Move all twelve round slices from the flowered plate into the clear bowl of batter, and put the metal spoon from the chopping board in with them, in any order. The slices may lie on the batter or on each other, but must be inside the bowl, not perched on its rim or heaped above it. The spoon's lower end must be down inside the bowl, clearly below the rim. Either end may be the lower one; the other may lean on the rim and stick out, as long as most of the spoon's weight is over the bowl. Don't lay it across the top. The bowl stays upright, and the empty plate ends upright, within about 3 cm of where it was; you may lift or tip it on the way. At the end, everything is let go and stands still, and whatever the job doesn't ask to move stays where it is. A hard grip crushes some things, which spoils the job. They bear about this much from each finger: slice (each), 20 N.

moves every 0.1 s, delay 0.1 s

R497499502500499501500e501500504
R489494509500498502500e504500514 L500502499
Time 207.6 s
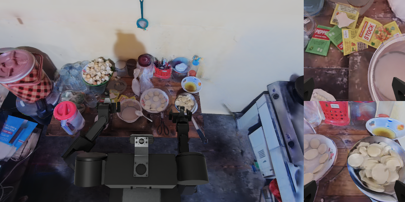C559 R549773392501538592600498500099e561780277 L435768395500581559600498502099e387756314

R475488519499494505500e508498528 L500503499
R459481530499489506500e514495546 L499502499
R454475535498488505500e519491559 L499502499
R447478532495486504500e521485565
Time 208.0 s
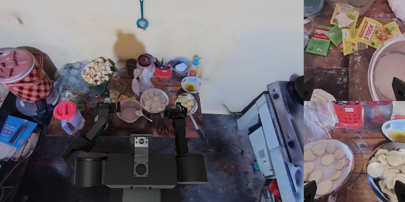C559 R532766402484542589599510513099e566777293 L435768395500581559600498502099e387756314

R443480529493484502500e521478569
R445484524490483498500e522471572
R452489519488485495500e522463572
R463495514486487492500e522456568
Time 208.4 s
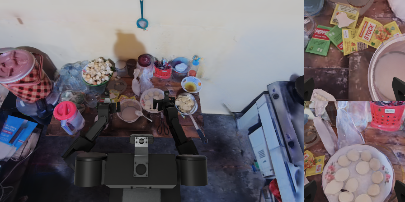C559 R512761409467553578594515530099e572768316 L435768395500581559600498502099e387756314

R474502509485489488500e521451562
R489506507484493486500e520448555
R502509506484496484500e518447548
R513508506486499484500e516449539
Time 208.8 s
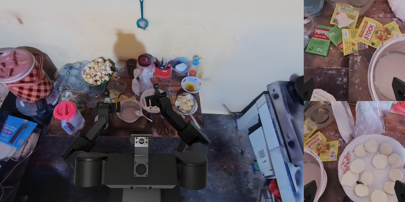C559 R504763410467575558592510539099e579751338 L435768395500581559600498502099e387756314

R521507505487501485500e514453530
R524505505489503487500e512460522
R522503505492504490500e509469515
R516501505496503494500e506480509
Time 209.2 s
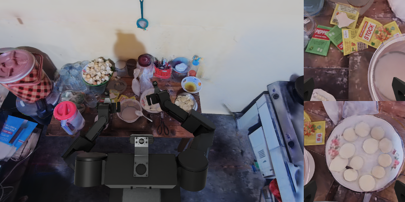C559 R510765410481587545593502536099e583737348 L435768395500581559600498502099e387756314

R510501503498501497500e504490504
R508501503
R506499503
R506499503
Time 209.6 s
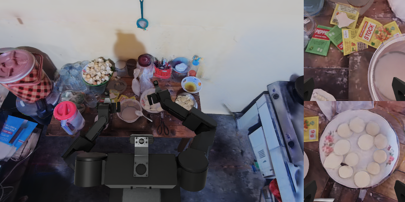C559 R511766410483588544594501535099e584733349 L435768395500581559600498502099e387756314

R506498503
R505498503
R505499503
R502499502
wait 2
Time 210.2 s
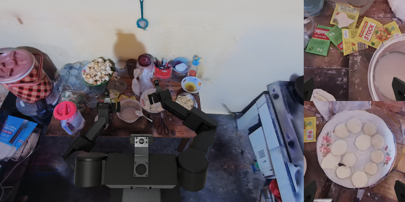C559 R512766411484588544594500535099e584733349 L435768395500581559600498502099e387756314

hold
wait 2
R500504504501504500460 L497496498501503500500
R500507507501507500460 L495493496503505499500
R497519513501515500473 L486487492505508499500
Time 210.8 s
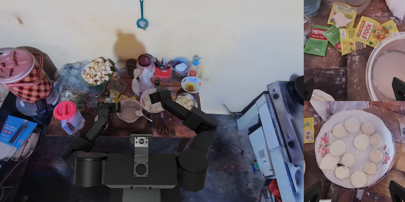C559 R515767412487589545596500529065e582733350 L436768395504580560600497498099e385754312

R491529518501521500494e467510511 L482483489506510499500e465476480
R484539516499521501500e458514512 L477479486508510500500e461470475
R488542515499522499500 L477477484508512501500
R492539516500524500500 L479480481508512500500
